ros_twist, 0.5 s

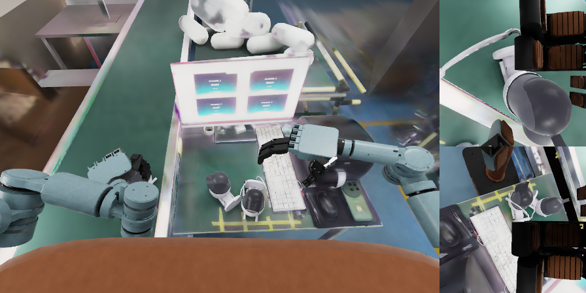R 392 -197 270, -17 -2 -99, -72 -69 14, 123, tips -78 -50 122, -114 -187 106, -91 -203 100, -14 -81 60, 5 -91 52. L 408 293 210, -1 -22 -98, 49 85 -20, 108, tips -78 60 116, -102 181 108, -77 193 105, -12 82 61, 8 91 52. Base. Camera 62 3 803, 62 2 -79, 1 -100 -1

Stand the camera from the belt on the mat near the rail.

right_twist: {linear: {x: 0.000, y: 0.000, z: 0.000}, angular: {x: 0.00, y: 0.00, z: 0.00}}
right_gripper: {position: 0.123}
right_thumb: {thumb_x: 0.000, thumb_y: 0.000, thumb_z: 0.000}
right_index: {index_x: 0.000, index_y: 0.000, index_z: 0.000}
right_middle: {middle_x: 0.000, middle_y: 0.000, middle_z: 0.000}
right_ring: {ring_x: 0.000, ring_y: 0.000, ring_z: 0.000}
right_little: {little_x: 0.000, little_y: 0.000, little_z: 0.000}
left_twist: {linear: {x: 0.000, y: 0.000, z: -0.018}, angular: {x: 0.01, y: 0.00, z: 0.00}}
left_gripper: {position: 0.107}
left_thumb: {thumb_x: 0.000, thumb_y: 0.000, thumb_z: 0.000}
left_index: {index_x: 0.000, index_y: 0.000, index_z: 0.000}
left_middle: {middle_x: 0.000, middle_y: 0.000, middle_z: 0.000}
left_ring: {ring_x: 0.000, ring_y: 0.000, ring_z: 0.000}
left_little: {little_x: 0.000, little_y: 0.000, little_z: 0.000}
cmd_vel: {linear: {x: 0.000, y: 0.000}, angular: {z: 0.000}}
